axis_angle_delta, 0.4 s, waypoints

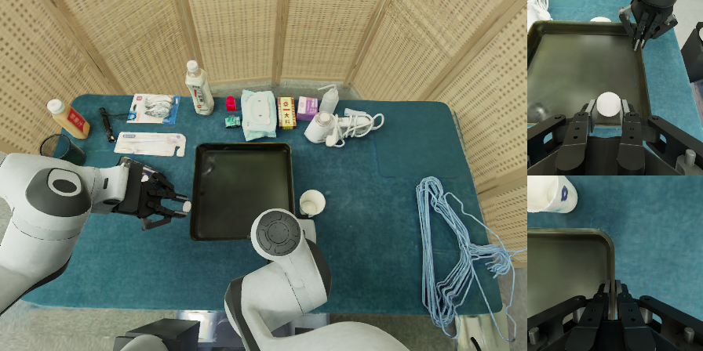R 329 -58 118, 12 1 -99, -99 -9 -12, 4. L 379 166 209, 6 -71 -71, -100 -9 0, 26. Camera 217 -39 882, 35 1 -94, 6 -100 1

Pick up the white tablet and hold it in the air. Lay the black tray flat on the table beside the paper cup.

right position: 0.2 0.8 -7.4; rotation: 0.36 -0.84 -0.40 0.5; gripper: 0.0
left position: 0.0 0.0 0.0; rotation: 0.48 0.04 0.88 0.1; gripper: 0.0
